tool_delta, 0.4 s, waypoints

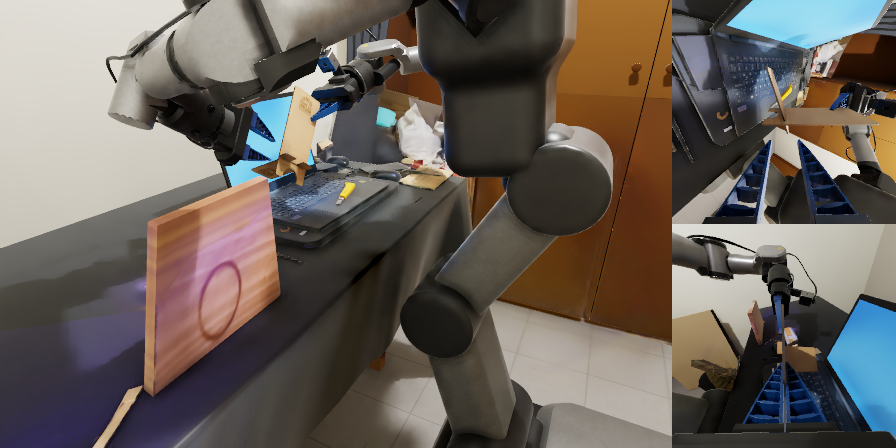R -52 169 1031, -52 32 -79, -80 15 58, 3. L -136 205 886, 54 52 66, 19 -84 51, 35. Camera 402, 0 38 92, 100 0 0

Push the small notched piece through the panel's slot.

R485487465507490505497 L501500466500505501501
